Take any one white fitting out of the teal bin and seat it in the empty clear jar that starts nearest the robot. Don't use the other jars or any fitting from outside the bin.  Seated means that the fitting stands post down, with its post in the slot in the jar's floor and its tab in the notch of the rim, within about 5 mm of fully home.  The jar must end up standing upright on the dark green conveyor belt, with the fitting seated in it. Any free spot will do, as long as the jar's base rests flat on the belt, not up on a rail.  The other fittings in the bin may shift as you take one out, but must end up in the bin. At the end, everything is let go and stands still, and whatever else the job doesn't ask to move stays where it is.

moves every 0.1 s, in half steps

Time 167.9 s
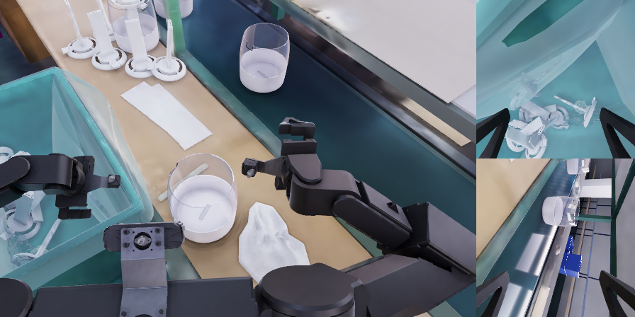C553 R530646366493535593498406535099e607652304 L412694358498596530508530405099e346641305

R490498499508490494490
R480494499517480489490
R468498496523468481485
R459498490531456476491
R459500486532456474485
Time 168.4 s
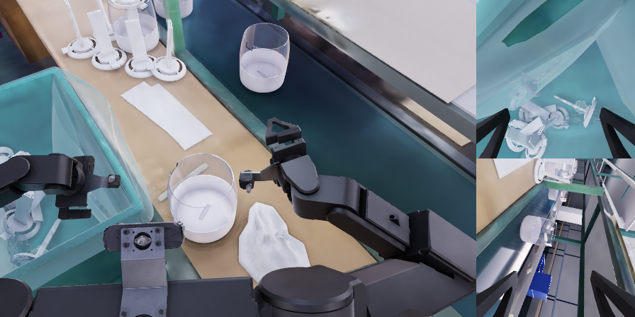C553 R522643367470515594476403508077e608653300 L412694358498596530508530405099e346641305

R461502486532456474490
R457500485529456476485
R463508486526458475490
R461508488528456474485
R468518494526458471490
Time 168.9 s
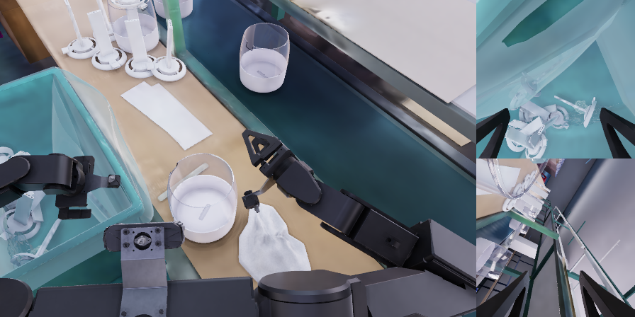C553 R508639361433497574461417460052e610651295 L412694358498596530508530405099e346641305

R476518501524458471495
R480522501524460469500e506474504
R484514499526460467500
R486506497526458467500
R488504495528460470500
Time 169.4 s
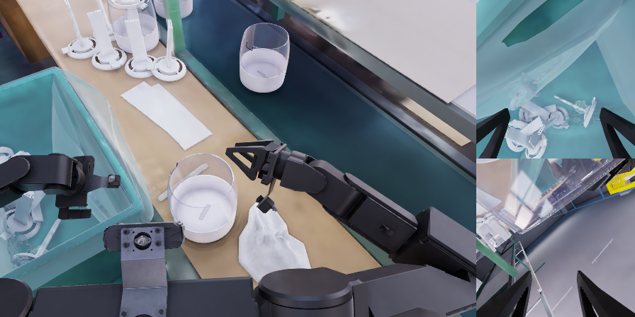C553 R500643355407507537466444425049e610647298 L412694358498596530508530405099e346641305

R488506493526460469500
R485504485524456469500
R485502483524456467500
R487504479524456467500
R488504473524454467500
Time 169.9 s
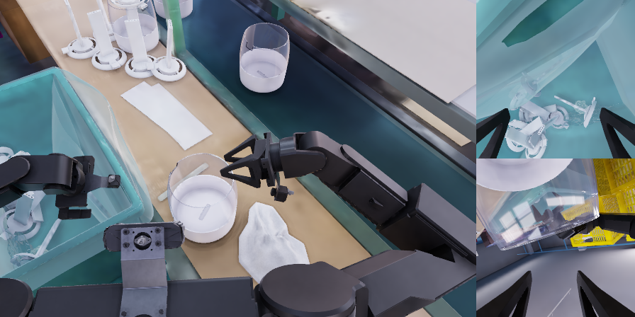C553 R496646346406534498491470405049e606647309 L412694358498596530508530405099e346641305

R488506473522456465500
R486502471522454465500
R486502467522452467500
R484502467522452467500
R486504469518458469500
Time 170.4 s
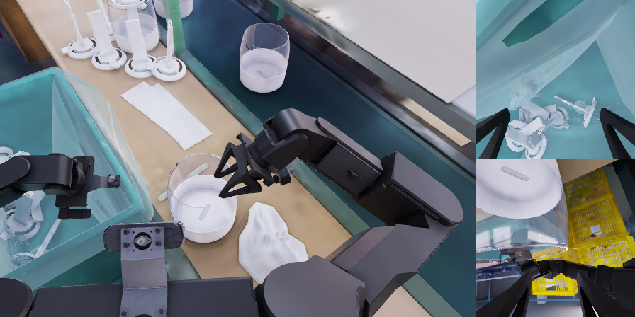C553 R494649336431566472525487404049e597643325 L412694358498596530508530405099e346641305

R486500471518462475500e462438560
R491500481511474483500e480434537
R498498492507486486500
R498500496502492494500
Re496486506
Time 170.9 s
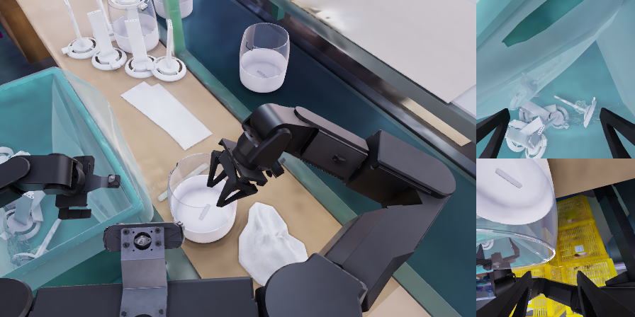C553 R492650331445576467540489409049e592634333 L412694358498596530508530405099e346641305

R498496502e500486502
R502496506
R502498506
R502498506
R502496504
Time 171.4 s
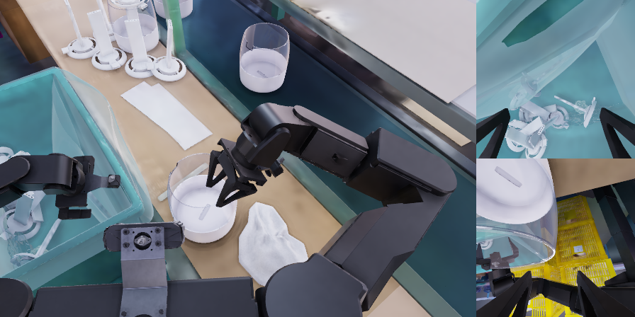C553 R492650332445576467541490409049e592632333 L412694358498596530508530405099e346641305

R500498504
hold
hold
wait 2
R508500500500490500500
R514500503500480500500
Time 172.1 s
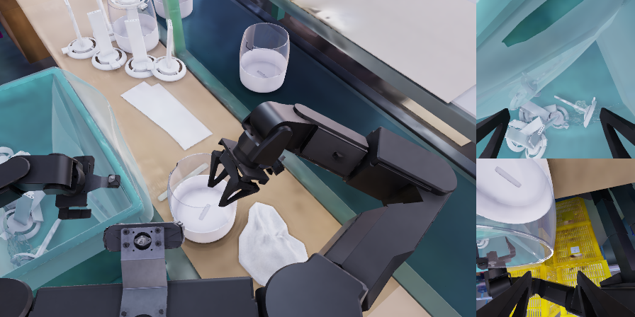C553 R494650331447577464546490412049e591632333 L412694358498596530508530405099e346640305

R513508509498476500500e489474511
R512514507498472500500e485466517 Le500472506
R502534502498482498500 Le500466508
R488554495498492500500 L492496500
R485560483496494500500e489514511 L494500500
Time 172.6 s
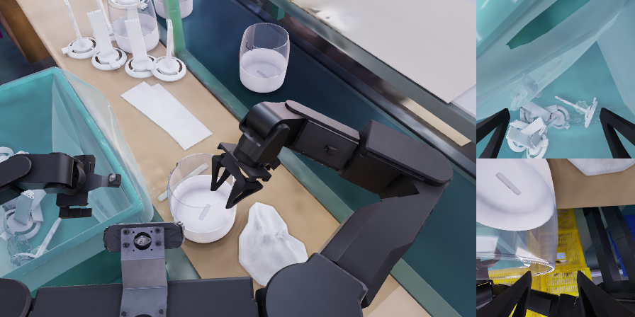C553 R496654333453578458559492420049e589630336 L412693358498595530507530405099e346637306

R487556479492496500500e492508508
R495536486 Le500472506
R495518490 Le500468506
R495512490 L494494502
R495510488e498500504
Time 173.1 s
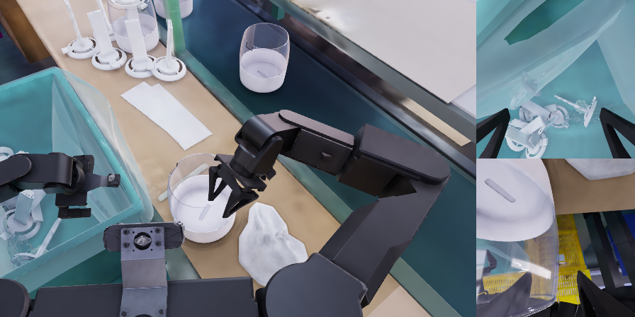C553 R494662331453576456560490420049e588630337 L412694358498596529508529405099e346634306

R497508490498498500460e498498504
R500508492500498498460
R500506492500498498465
R500506492500498498485
R500506494500498500491
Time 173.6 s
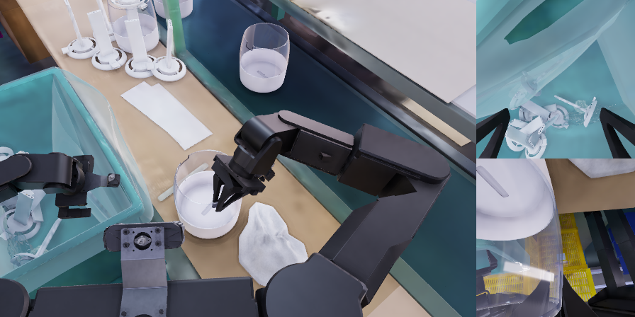C553 R493662331453576456559490420010e588630337 L412694358498596529508529405099e346633307

R500506494500498500491
R500504494500498500491
R500504494
R498504494
R498494494
R500484494
R492474492500510498491
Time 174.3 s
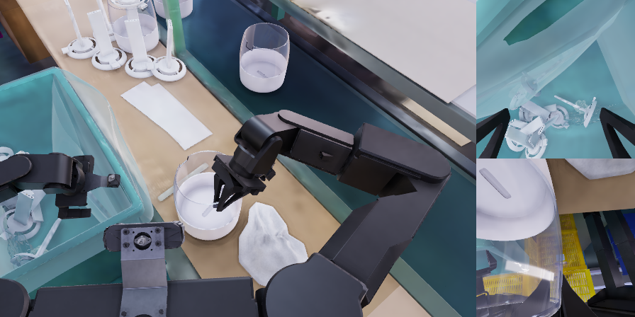C553 R493662331453577456557488419009e588629336 L412694358498596529508529405099e346633307

R483464491500524500492e515464487
R475470482504538504492e526472475 Le502480506
R473484482506552500492 Le502476506
R475492476504548502492 L478506505488502495490
R474490472506538502492 L459520508473502486490
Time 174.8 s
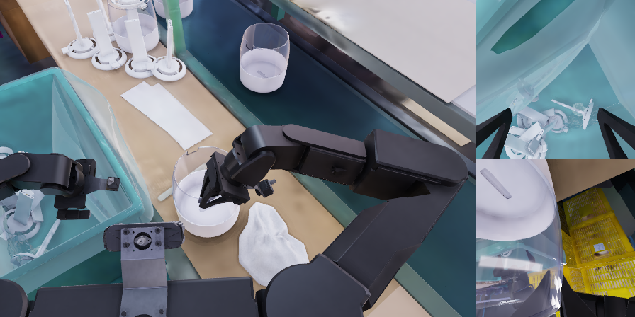C553 R485659331439577479516486402009e592625333 L412695355504597523503522403091e346630307

R475488480504540502492 L416530531459492482485
R471486484508540502492 L391536544449488479490
R479498483508524502492 L381542555451468485485
R482512473506504504492 L390546556453454489490
R493518484 L427542550468444502484
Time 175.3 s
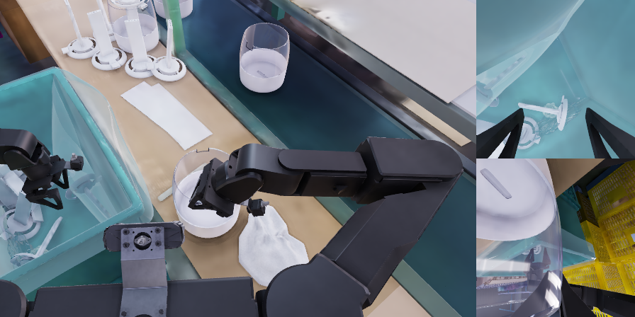C553 R481660332436577500488490401009e590624335 L391703361522596483521479404065e347629309

R497516486 L451534545479432515490
R497506488 L474520529483438513485
R497500490 L479518523485442515490
R497500490502496502532 L481524521487442517495e509484515
R497500490500496502532 L481530519489442519500e511484519
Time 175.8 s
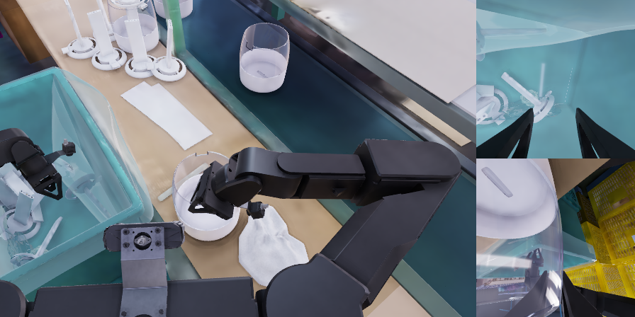C553 R481662332436577500488490401024e590625335 L383710366519596481573473437046e348629312

R499500488500498502525 L477546511492448530500
R499500490500498500506 L482564507498454536500
R505496488498488500500 L484588493501468546500
R508490492500480502500 L485610481501476554500
R519490509500478500500 L488624471499484556500
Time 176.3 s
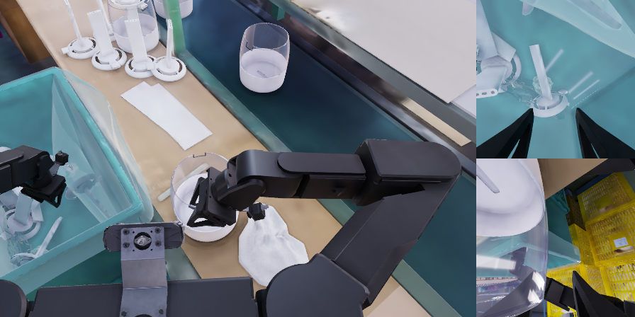C553 R481661326436576490505491401039e590625335 L372728367485598485596511474046e353634318

R527492520498474500500 L488624473501492558500
R529494526500474500500 L487614475503494554500
R526498530500476500500 L483602479503496548500
R518498529498486500500 L477568491502496536500
R512500529498496500500 L478542501503496524500
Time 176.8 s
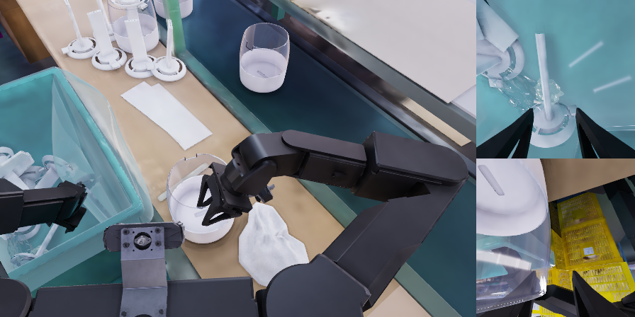C553 R487660326442576473532491406039e592625333 L370751361452586484587545480046e366650329

R507500520 L481516513505500514500e514524505
R503500516 L489504513504502508500e506514500
R503500512 L496504506
R503500512 L491500510
R503500512 L493500512
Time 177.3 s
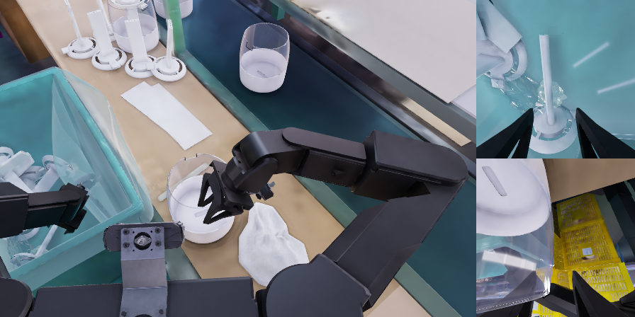C553 R487660327442576472532491406039e592625333 L369752361448584484585548480046e367653329

R503500512 L493500512
R503500510 L494500508
R504500506 L500500506
R502500504 L502498506
L502498504
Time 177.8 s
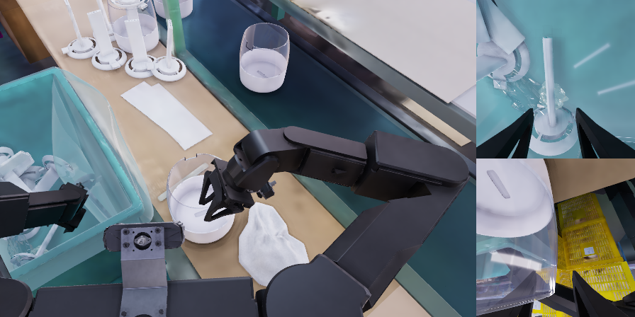C553 R487660328441576473531490405039e592625333 L368752362448584485585549481046e368653329

hold
hold
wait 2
R500504498 L484514505
R498508498 L468530506502500500500
R498512496 L454548497
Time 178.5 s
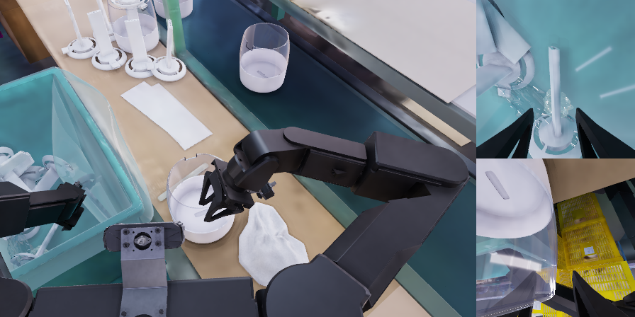C553 R487661328441576473531490405039e592626333 L364755364447584488584551480046e368654329

R496512496500502500500 L451564483500494500500
R496512494 L461560482498492498500
R499512490 L467550484498494500500
R499510490 L479534491
R498508492 L489526487
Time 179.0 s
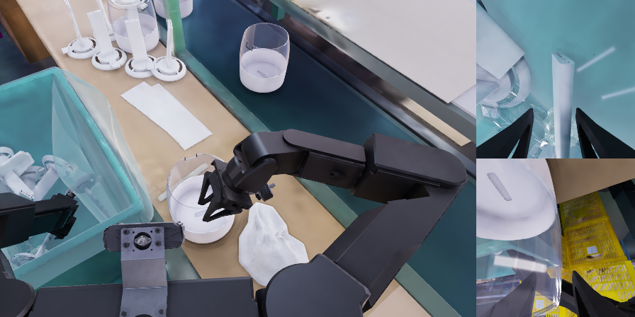C553 R487662329440576474528490405039e592627333 L355766362446583488583552481046e371662328

R498508492 L499516490498496496500
R498506492 L502510492
R500506492500498498461 L506508492500496496460
R499506490500498498461 L506508492500496496460
R499506490500498498476 L507508488498496496470
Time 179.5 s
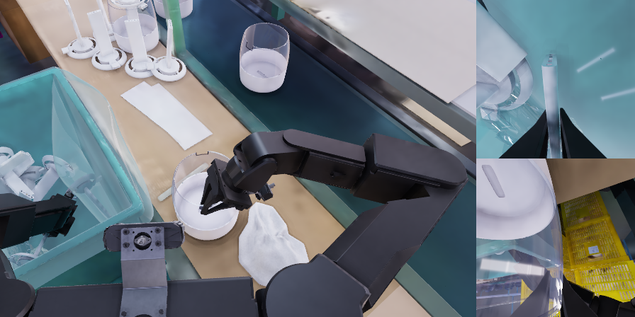C553 R486662330440576475527490404009e592627333 L354767363446583488584552482011e371663328

R501506488500496498491 L509508488496498496490
R501506490500498498491 L509508488496500498491
R501506490500498498491 L509510488498500498491
R501506490 L509510490498500496491
R501502490 L511494489
R501496490 L509480488
R501488490 L510454495
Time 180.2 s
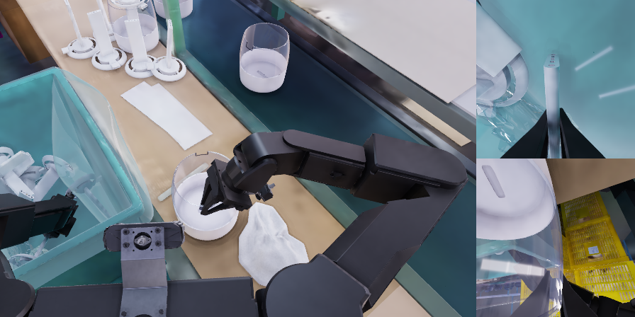C553 R487662329440576475527490404009e592627333 L357766361448584486585550482010e370662327

R500482492 L504434502
R499484490 L495442514
R496480494 L493450512
R498474496 L494456502
R498474496506498502492 L492452506e473472484
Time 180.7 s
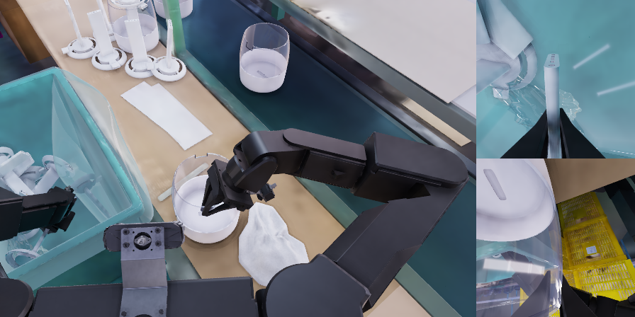C553 R487661328442576473527487405008e592626333 L359756361448584485585549481010e365654326

R496476498506498502492 L489454509e475476486
R496476496506496502492 L494464504
R496476500506498502492 L496468506
R496476500506498502492 L493466512
R496476500506498502492 L489468511
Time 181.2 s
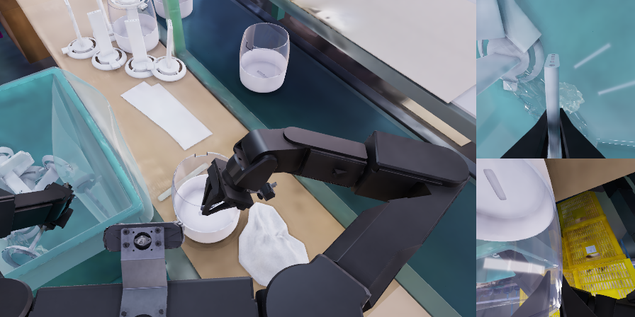C553 R487660328442576472527487405008e592625333 L359751361449584485585549481010e363651325

R496476500506498502492 L489468509
R496476500506498502492 L488468507
R496478500506498502492 L490472507
R496480500508498502492 L488478507
R496480500506498504492 L488482505
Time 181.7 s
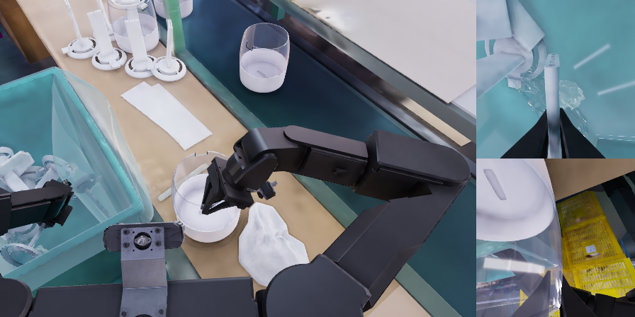C553 R487659328442577473527487405008e592625332 L360749362449585485585549482010e362650325

R496480500506498504492 L486484505
R498488500 L486484505
R498494498 L486484507
R498496498 L490488505
L496494502
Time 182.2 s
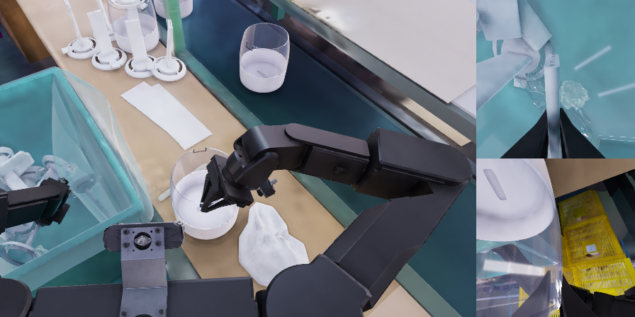C553 R487657328441576474528489405008e592624332 L358747362448584487585550483010e361648324

hold
hold
hold
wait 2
R493500518500508500492 L508476504504502498491
R486500535500514500492 L515454511508504494491
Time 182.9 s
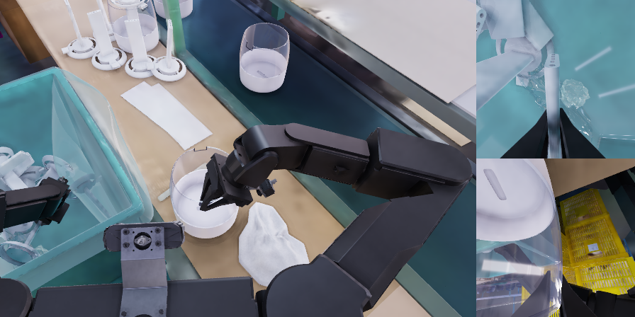C553 R486657329440576475525489404008e592623333 L359744363448585488585550483010e359646323

R471500576500530498492 L531420520515506487491
R459500612500544500492 L541402524519508483491
R456500636500552500492 L548390527521510479491
R456502636498552498492 L552390529521510479491
R454502635500552498492 L550390527521510481491
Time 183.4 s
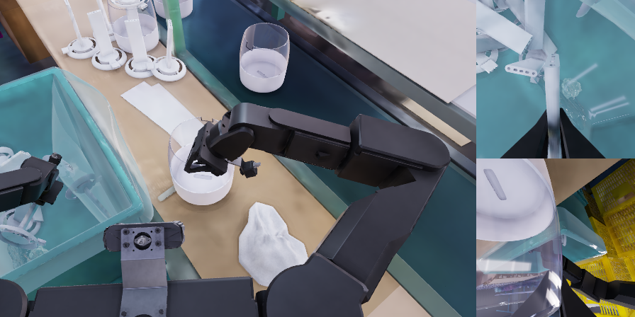C553 R476656355435576500486488402008e584623340 L366719368459591505590541485010e351632315

R454504635500552500492 L550390527521510481491
R464506634498554498492 L550390527521510481491
R472506637498556498492 L550390527519510479491
R484502631500556498492 L558394528516512475491
R498502628498556498492 L560394534516514475491
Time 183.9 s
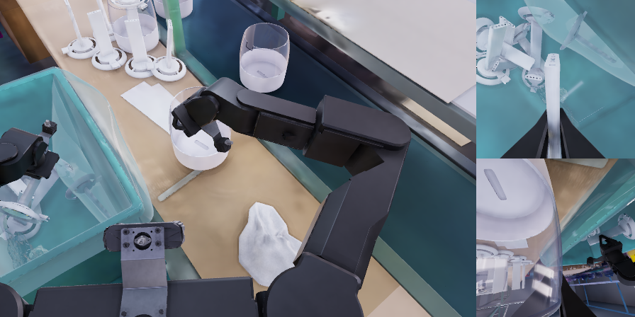C553 R468656385442576529442486420008e570622350 L378693375476595522594528482010e346621307

R515504619500556498492 L566398536510516473491e498460492
R527504618500558498492e461478518 L570404538506520468491e504462500
R544504607498558498492e469476512 L567412544506520470491
R556500602498558496492 L567424544500518470491
R573502594500558498492 L577428555498520470491
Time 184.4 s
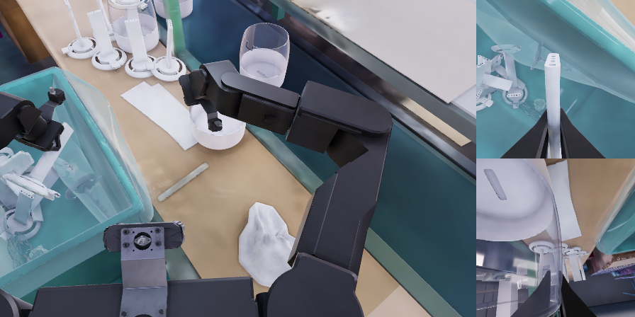C553 R477656410464577552410486459008e562618353 L395673380507597523593503463010e347614307

R583504589500558498492 L584424563498520468491
R599502584500558498492 L590428565500516472491
R607500581500558498492 L592434566499510476491e548472565
R616498575500558498492 L600440562499508480491e558468570
R622496573500558498492e494480500 L598446564503504488491
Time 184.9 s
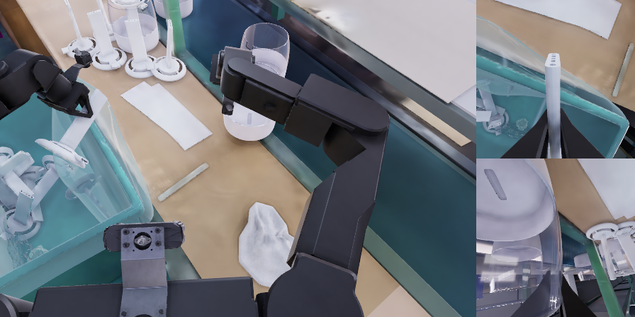C553 R501657428493578563401485507008e560618354 L418657393528594519586484452010e357609320

R626494572500560498492e488476501 L605462558501500490491
R630494570500562496492 L609464561502496492491
R630500572500562496492 L613456561504496492491
R628504568498560498492 L613454559504494494491e592466562
R630500566498560496492 L613458559504494494491e597464558
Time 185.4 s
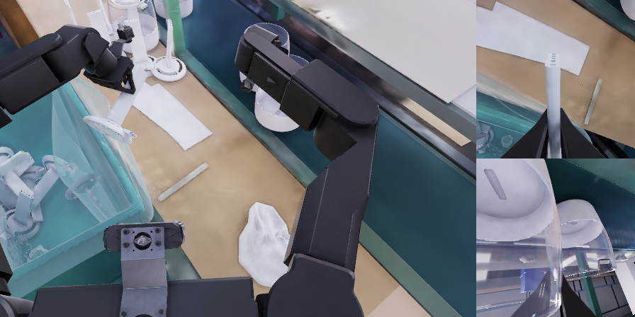C553 R528656443523579558416486552008e554615356 L443649406531592523587482455010e376604336

R635496562498562496492 L609462559504494498491
R602502542500546496492 L609470557502492496491
R573514522500532496492 L609470557502492494491
R548530509498516498492 L599468552502494494491
R526544502498508498492 L587468547500494494491
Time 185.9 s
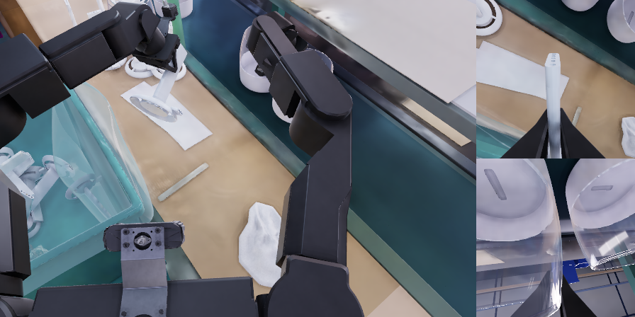C553 R544656452537577551432485572008e544614358 L467643418530591527589483458010e399599346

R516544497496504498492 L560474536500494494491
R512546493494504498492e496514502 L543478525500494494491
R514528495496504498492 L521486513
R518512497498504494492 L518490507
R520504499500504494492 L516492501
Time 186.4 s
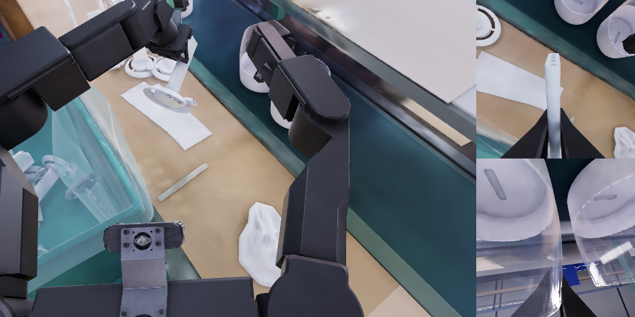C553 R543662451536579550432485572008e544616359 L472640422530591529590483460010e407598348

R516506499 L516492501
R516506499 L518492499
R516506497 L518492499
R516506497 L514494499
R510506499 L506496500
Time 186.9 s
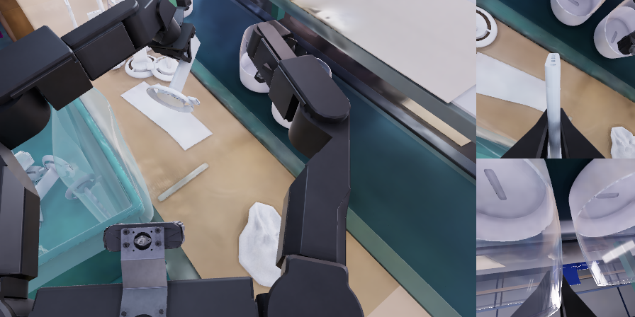C553 R544662451537578550432486572008e544616359 L474639422531591529590481460010e408598349

R506506498
R506508498
R502506500
R502504500
hold
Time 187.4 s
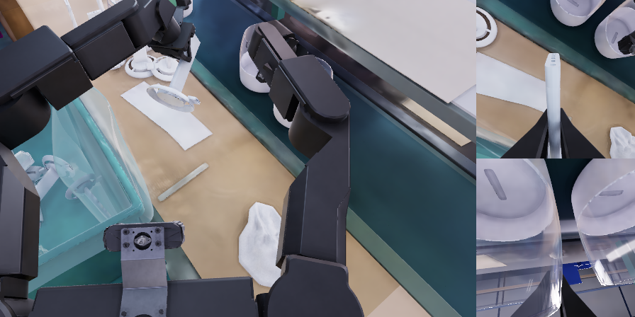C553 R545662451538578550433486573008e544616359 L474639422532590529590481460010e408598349

hold
hold
R498504500
R500506500
R498506500500500500532
R498502500500500500532
